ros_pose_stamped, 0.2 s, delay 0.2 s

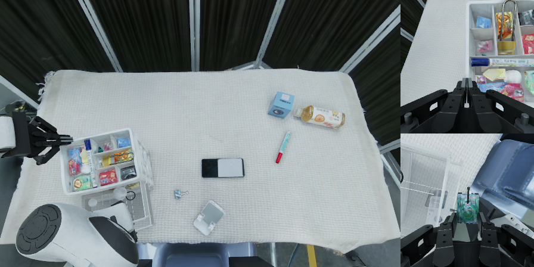R 188 180 179, -14 -4 -99, -87 -47 15, 32. L 457 335 263, 31 -43 -85, -95 -21 -24, 1. Camera 243 -39 851, 36 -1 -93, -2 -100 1
right_pose: {position: {x: 0.1883, y: 0.1795, z: 0.1791}, orientation: {x: 0.855, y: -0.514, z: -0.051, w: 0.055}}
right_gripper: {position: 0.0320}
left_pose: {position: {x: 0.4568, y: 0.3350, z: 0.2628}, orientation: {x: 0.729, y: -0.627, z: 0.267, w: 0.062}}
left_gripper: {position: 0.0014}

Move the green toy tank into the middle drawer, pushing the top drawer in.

right_pose: {position: {x: 0.2419, y: 0.2021, z: 0.1766}, orientation: {x: 0.855, y: -0.515, z: 0.045, w: -0.039}}
right_gripper: {position: 0.0001}
left_pose: {position: {x: 0.4536, y: 0.3350, z: 0.2588}, orientation: {x: 0.730, y: -0.625, z: 0.268, w: 0.067}}
left_gripper: {position: 0.0000}
